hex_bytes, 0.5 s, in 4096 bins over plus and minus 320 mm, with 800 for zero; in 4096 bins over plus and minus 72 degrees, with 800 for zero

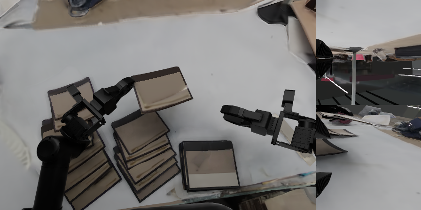R 235 602 274, -79 39 48, 44 90 -1, 57. L -98 564 381, 67 7 74, 7 -100 3, 2. Camera 720, 0 89 45, 100 0 0

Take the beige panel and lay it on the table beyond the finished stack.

7A361693193E7FD8FA61B800800800800800800FFF
